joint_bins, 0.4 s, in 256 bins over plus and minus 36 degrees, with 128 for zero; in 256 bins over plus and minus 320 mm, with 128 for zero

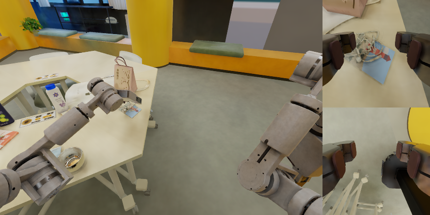R joints 154 -108 -63 -99 120 -142 -144, 360 -441 63, 1 0 -100, -100 -1 -1, 101. L joints -135 -94 134 -74 -2 72 -38, 881 200 64, 70 -11 -70, -15 -99 0, 100. Torso joints 193. Base. Camera 60 0 677, 78 1 -63, 0 -100 -1

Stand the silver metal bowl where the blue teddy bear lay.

128 128 128 128 128 128 128 255 121 128 127 126 124 136 129 253 128 128 128 128
